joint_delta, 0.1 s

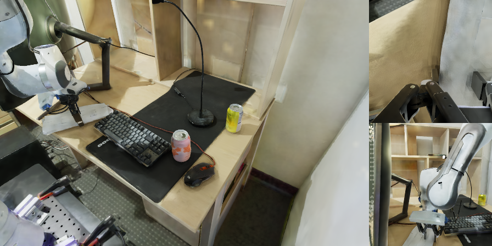R joints 23 28 14 -129 -20 156 77, 411 337 15, 0 -1 -100, 41 91 -1, 48. Camera 105 -478 624, 61 44 -65, 58 -81 -1

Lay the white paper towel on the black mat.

R498513495499497519498460
